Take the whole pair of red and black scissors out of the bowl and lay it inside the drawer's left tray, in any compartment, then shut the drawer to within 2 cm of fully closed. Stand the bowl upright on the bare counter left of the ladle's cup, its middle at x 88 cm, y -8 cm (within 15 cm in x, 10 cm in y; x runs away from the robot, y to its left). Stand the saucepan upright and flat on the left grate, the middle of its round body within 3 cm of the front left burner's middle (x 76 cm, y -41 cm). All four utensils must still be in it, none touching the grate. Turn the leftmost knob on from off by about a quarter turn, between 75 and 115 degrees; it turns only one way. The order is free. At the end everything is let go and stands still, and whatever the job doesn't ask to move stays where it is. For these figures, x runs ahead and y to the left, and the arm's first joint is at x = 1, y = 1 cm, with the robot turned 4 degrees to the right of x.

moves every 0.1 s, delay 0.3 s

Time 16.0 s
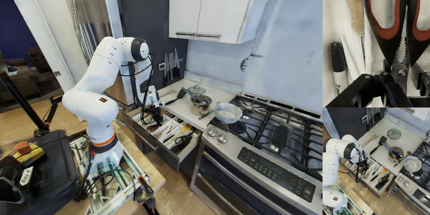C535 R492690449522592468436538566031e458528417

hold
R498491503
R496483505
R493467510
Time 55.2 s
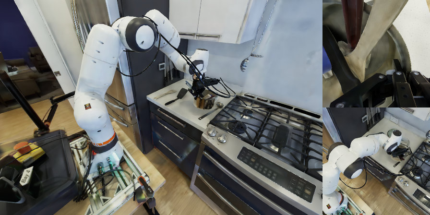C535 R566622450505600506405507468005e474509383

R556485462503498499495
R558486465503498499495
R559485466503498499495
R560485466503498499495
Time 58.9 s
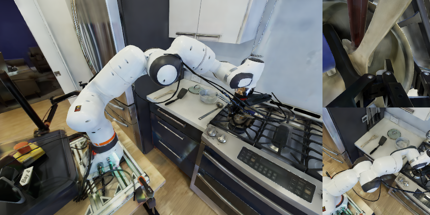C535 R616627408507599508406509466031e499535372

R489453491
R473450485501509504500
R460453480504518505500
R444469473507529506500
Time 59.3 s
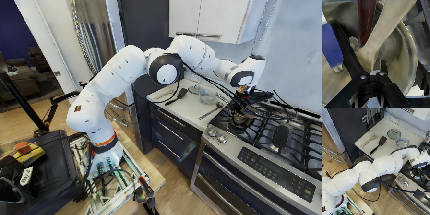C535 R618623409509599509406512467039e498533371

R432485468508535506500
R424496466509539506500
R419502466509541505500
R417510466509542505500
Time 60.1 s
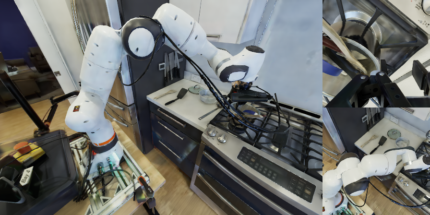C535 R602610401515596522403510521039e482510365

R435544468508535504500
R444535475505527504500
R452524482504521504500
R463511490503513503500
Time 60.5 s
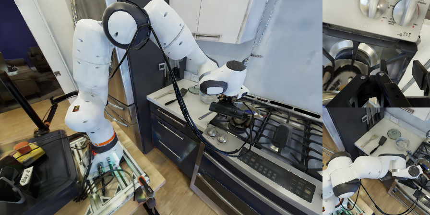C535 R588621392523594526418504557039e473502363

R470501494502508503500
R475496496501505502500
R477495497500503502500
R478496497500503502500
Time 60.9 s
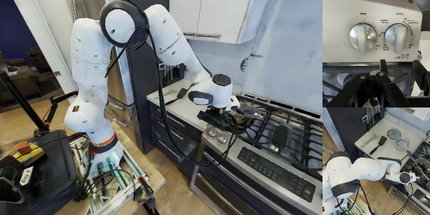C535 R581630387526593526430500572039e472501362

R477498497500502503500
R479499497500502503500
R482501497
R487503497
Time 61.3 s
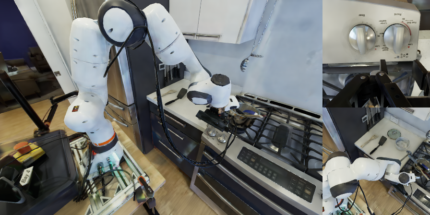C535 R580629387527593526432499573039e471501362

R492503498
R498503499
R501502499
R503502500
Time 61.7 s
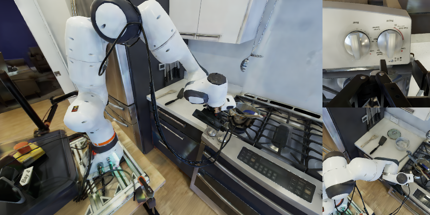C535 R575628387526593526434497575039e468499361

R503502500
R503501501
R503501501
R503501501
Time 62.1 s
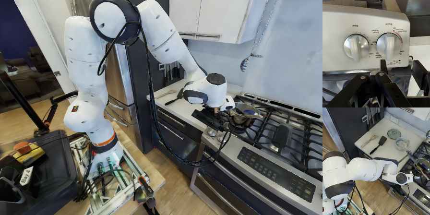C535 R574628386525593525433498575039e467498361

R503501501
R503501501
R503501501
R503502501
R502502501
R501502501
R501502501
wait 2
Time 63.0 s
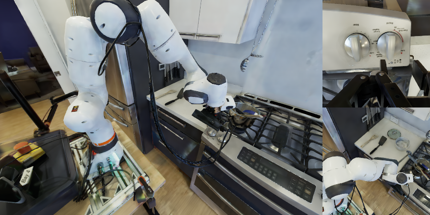C535 R575628386525593525433498574039e468499361

hold
hold
hold
R501509501
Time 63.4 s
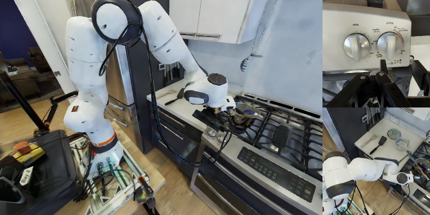C535 R575629387525593525433498574039e469499361

R504519503
R508534506
R513545509
R516546509
R517542508500500497500
R517534507500499496500
R516526506500499496500
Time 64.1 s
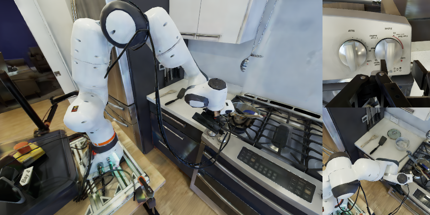C535 R575637388522594525433496574039e473502362

R513515503500499496500
R510507501500499496500
R507502500500499496500
R506500499500499496500
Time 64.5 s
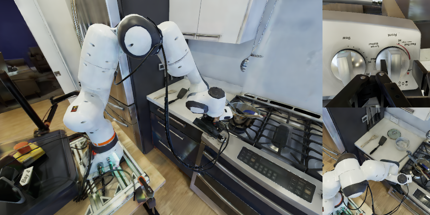C535 R578647391522594525433496575039e481509363

R504499499500499496500
R504500499500499496500
R502501499500499497500
hold
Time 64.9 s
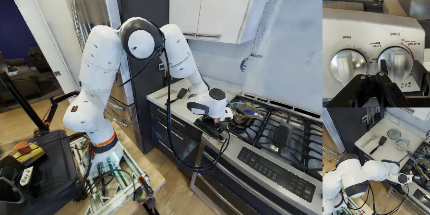C535 R579649391522594525433496574039e483510363

hold
hold
hold
hold
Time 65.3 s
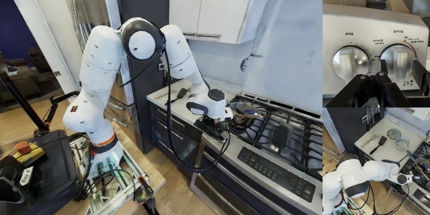C535 R580649391525593526433497574039e483511363

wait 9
R500498500
R500498500
R500498500
R500498500
R500498500500501500461
R500498500500501500461
R499498500500501500464
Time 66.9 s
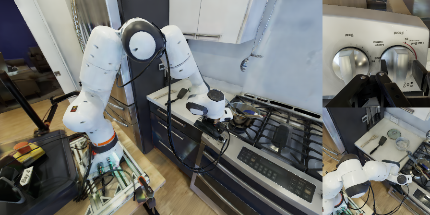C535 R580649391525593526433498574039e483511363

R499498500500500500474
R501499498499501500483
R501499498499501500483
R501499498499501500483
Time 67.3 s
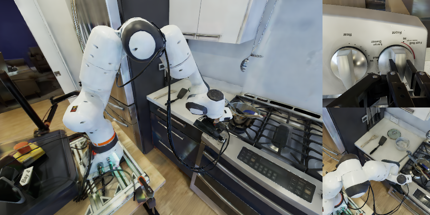C535 R580649392525593526432498574017e483511363

R501499498
R501499498
R501499498
R501499498
R501499498
R501499498
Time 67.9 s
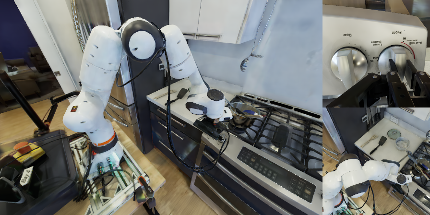C535 R580649392525593526433498574017e483511363

R501499498
R501499498
R501499498
R501499498
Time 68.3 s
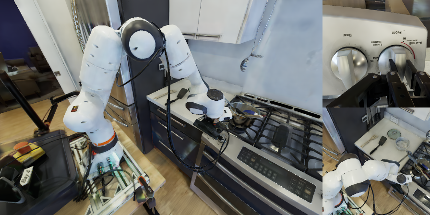C535 R580649392525594525433498574017e483510364

R501499498
R501499498499494498490
R501499498497489497490
R501499498495478494490
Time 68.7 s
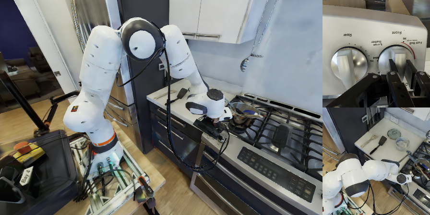C535 R580649392525594525433498574017e483510364

R501499498492469491490
R501499498491461489490
R501499498489456488490
R501499498489453487490
